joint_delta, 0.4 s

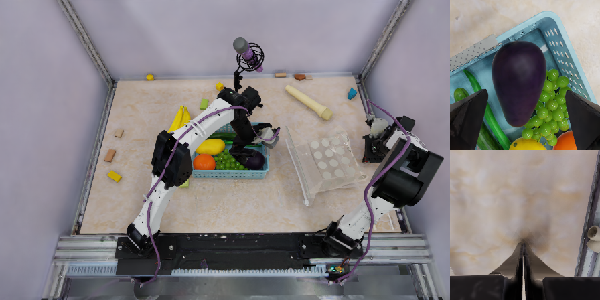R joints -35 104 63 -28 -14 -33, 318 -494 17, 41 1 -91, 1 -100 -1, 0. L joints -42 133 127 -78 33 74, 308 -52 109, -31 -47 -83, -88 48 6, 87. Camera -159 13 964, 48 3 -87, 0 -100 -3

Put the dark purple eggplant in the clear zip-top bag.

R500500500497497500500 L495520447571503540501
